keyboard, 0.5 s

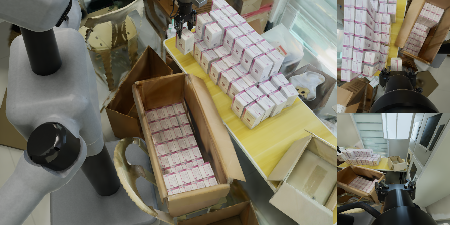R 87 850 126, 67 58 47, 58 -2 -81, 88. L 66 924 944, 1 100 2, -77 2 -64, 49. Camera 1131, 0 86 52, 100 0 0

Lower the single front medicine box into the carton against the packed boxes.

L> d38 f6 s204 i3 e49 j1 x10
